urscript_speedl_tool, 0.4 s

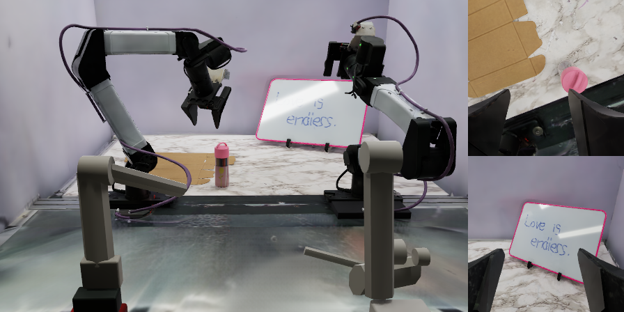R 325 104 1301, -6 -32 94, 100 4 7, 87. L -81 265 1233, 20 82 53, 91 4 -40, 69. Camera 461, 0 29 96, 100 0 0

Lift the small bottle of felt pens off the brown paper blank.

speedl(in_tool([0.000, 0.000, 0.000, 0.00, 0.00, 0.00]), a=5) # right
rq_move(0) # right
speedl(in_tool([-0.027, 0.046, 0.020, -0.06, -0.27, 0.07]), a=5) # left
rq_move(56) # left
